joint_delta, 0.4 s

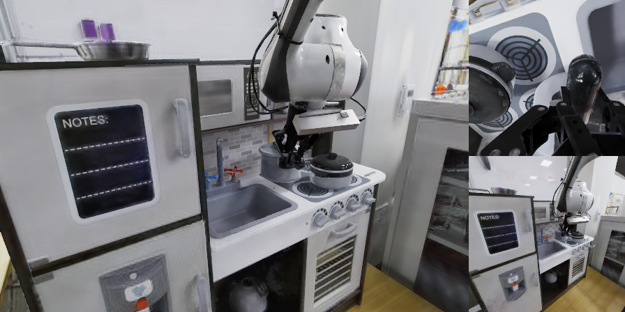R joints 16 26 -28 -121 24 163 -10, 646 -159 117, 34 -13 -93, 34 94 -1, 30. Camera 160 331 353, 80 -50 -32, -54 -84 -4

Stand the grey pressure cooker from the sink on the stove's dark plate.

R553597434590491465662470
